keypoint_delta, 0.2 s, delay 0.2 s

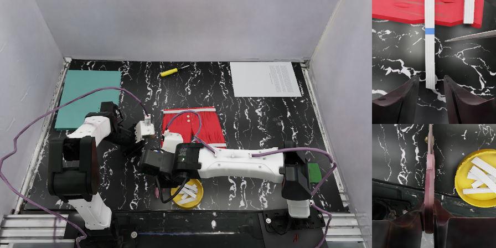R -57 814 296, -25 89 38, 97 23 9, 9. L -149 904 449, 68 72 10, 16 -2 -99, 33. Camera 945, 2 85 53, 100 -2 0

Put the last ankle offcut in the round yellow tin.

R500502501511503501493498499 L500513501501500496499500505
